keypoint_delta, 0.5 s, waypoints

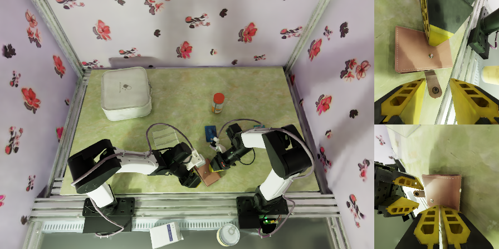R 110 943 319, -69 64 -33, 59 77 26, 0. L 40 938 278, 65 75 -12, 39 -46 -80, 42. Camera 972, 0 87 50, 100 0 0

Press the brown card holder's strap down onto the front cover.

R500501500507510502508509503 L499498496506496501500501508
